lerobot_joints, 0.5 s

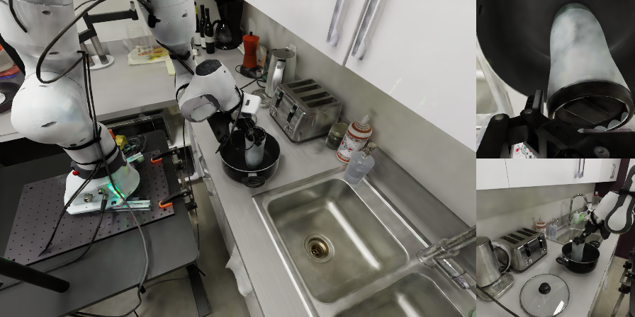R joints -5 19 6 -155 7 201 -6, 499 -4 163, 45 0 -90, 1 100 0, 87. Camera 204 -548 733, 26 61 -75, 92 -39 0
{"j1.pos": -5.1, "j2.pos": 18.8, "j3.pos": 5.8, "j4.pos": -155.3, "j5.pos": 6.8, "j6.pos": 201.5, "j7.pos": -6.2, "grip.pos": 99}

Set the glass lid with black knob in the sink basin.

{"j1.pos": -4.7, "j2.pos": 12.8, "j3.pos": 5.5, "j4.pos": -156.2, "j5.pos": 7.3, "j6.pos": 194.9, "j7.pos": -6.4, "grip.pos": 100}
